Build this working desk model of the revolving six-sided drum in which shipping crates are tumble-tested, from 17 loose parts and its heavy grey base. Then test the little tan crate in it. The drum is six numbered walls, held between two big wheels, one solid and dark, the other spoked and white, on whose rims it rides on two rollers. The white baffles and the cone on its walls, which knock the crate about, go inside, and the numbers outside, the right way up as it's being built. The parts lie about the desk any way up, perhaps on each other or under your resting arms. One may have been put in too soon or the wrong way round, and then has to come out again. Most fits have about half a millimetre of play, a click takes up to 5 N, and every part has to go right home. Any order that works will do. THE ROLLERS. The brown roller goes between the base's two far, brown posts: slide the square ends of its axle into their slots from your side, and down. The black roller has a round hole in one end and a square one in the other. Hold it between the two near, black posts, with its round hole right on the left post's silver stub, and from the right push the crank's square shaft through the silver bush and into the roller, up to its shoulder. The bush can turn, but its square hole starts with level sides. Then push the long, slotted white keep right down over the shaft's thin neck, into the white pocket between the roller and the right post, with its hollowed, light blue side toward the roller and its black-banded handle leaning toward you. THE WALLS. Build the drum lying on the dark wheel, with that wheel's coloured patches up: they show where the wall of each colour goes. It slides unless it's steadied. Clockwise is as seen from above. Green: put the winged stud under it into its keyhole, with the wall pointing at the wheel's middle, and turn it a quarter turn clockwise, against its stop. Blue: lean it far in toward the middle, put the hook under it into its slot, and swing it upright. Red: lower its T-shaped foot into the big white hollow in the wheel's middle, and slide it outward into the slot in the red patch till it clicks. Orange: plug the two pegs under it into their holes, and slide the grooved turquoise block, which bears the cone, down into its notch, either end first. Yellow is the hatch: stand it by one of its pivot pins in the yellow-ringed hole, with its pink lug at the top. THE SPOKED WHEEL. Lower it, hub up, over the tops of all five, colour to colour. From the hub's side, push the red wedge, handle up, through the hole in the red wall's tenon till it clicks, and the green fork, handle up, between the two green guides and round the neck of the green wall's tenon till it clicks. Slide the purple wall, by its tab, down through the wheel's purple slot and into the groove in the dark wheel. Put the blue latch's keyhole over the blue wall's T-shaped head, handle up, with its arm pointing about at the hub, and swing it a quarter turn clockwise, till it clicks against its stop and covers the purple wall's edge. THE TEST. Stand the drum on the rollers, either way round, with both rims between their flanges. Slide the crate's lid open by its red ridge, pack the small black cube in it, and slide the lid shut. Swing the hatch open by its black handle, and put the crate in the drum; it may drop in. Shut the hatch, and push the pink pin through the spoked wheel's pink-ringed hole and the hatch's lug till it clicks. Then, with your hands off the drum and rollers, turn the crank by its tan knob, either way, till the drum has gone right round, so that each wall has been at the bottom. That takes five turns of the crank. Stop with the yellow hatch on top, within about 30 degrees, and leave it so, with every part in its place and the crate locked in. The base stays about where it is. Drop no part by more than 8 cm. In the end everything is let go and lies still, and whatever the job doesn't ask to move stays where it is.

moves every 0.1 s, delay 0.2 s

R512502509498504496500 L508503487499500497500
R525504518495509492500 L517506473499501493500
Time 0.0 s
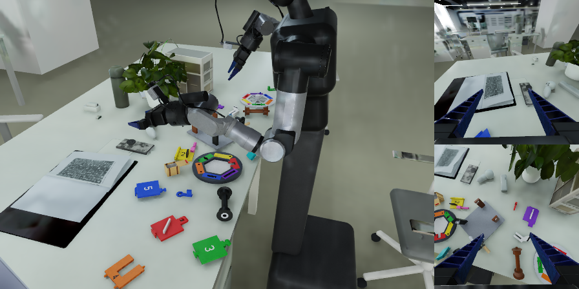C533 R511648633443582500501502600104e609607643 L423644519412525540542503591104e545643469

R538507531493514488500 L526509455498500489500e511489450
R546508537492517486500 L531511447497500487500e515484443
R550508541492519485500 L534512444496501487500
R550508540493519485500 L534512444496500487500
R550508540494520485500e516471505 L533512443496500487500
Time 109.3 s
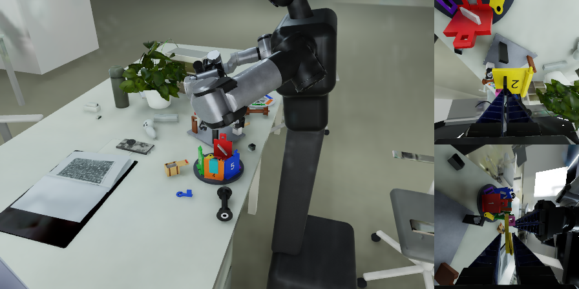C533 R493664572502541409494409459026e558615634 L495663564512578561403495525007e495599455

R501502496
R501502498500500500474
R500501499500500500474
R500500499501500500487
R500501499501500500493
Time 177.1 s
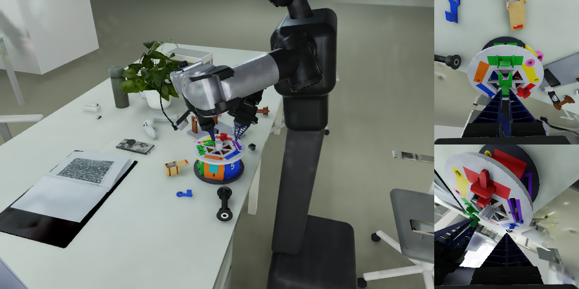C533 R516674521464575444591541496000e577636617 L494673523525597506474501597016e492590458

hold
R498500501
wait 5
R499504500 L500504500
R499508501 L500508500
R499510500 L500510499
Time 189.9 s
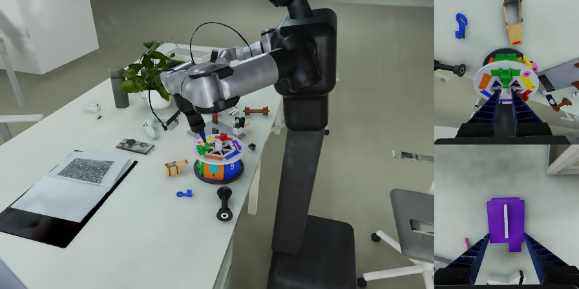C533 R494707668476596512543500590078e562609640 L485672521524597506475501597028e491589459

R501501499500500499486
R501495499
R501489499
R500485501
R499484501
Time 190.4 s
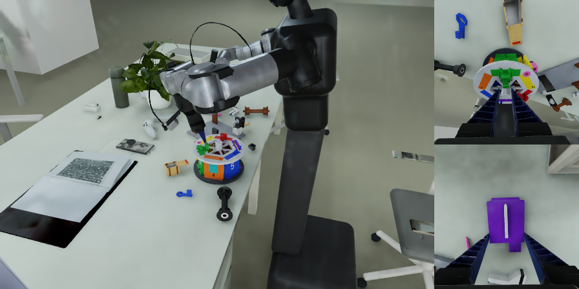C533 R495705668477597512543499590078e563609641 L485672521524597506475501597028e491589459

R498484500
R498490500
R499496500
hold
hold
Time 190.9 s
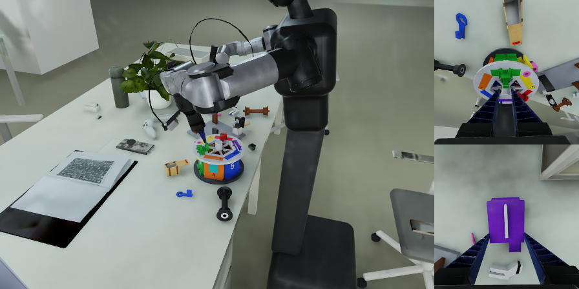C533 R495700668477597512543499590078e565606643 L485672521524597506475501597028e491589459

R499498500
R499498500
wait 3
R498491487496504501490 L501494508504507503517
R497482475491507502490 L503488515507513505517
R494473461485510502490 L504481525511521509509
R495468453482513501490 L504477529513526511500
R493465450481514501490 L505475532513527512500
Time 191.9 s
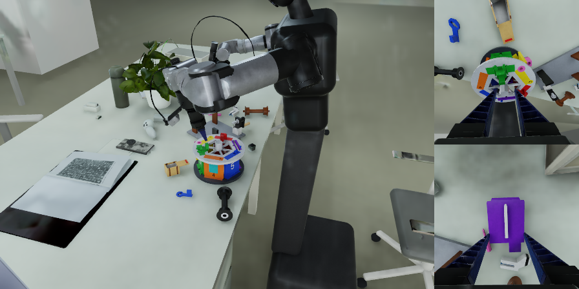C533 R494693658477597502553511584078e567604645 L486668526519598510493491599044e491588459

R494465450481514500490 L505475531512527513500
R494465451481514499490 L506474532511527514500
R494465450482513498490 L506474532511527515500
R494466451482513496490 L506475532510527516500
R494465450481513495490 L506475531508527516500
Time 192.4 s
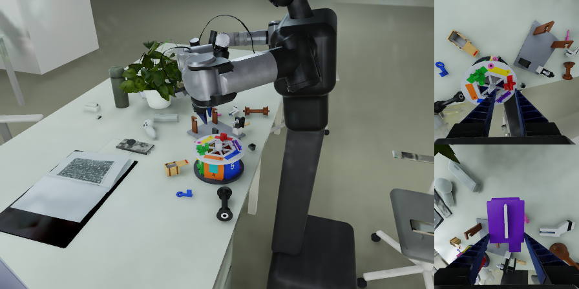C533 R491675632475593474573536558077e569602646 L489656541504597525545476586044e489583462

R493464449481512495490e495508495 L507474532507527517500
R493465449481511495490e495510494 L506474532507526518500
R493465448480512494490 L507475532506526519500
R494465449481512492490 L506475532505526519500
R494465449481510491490 L507475531503526520500
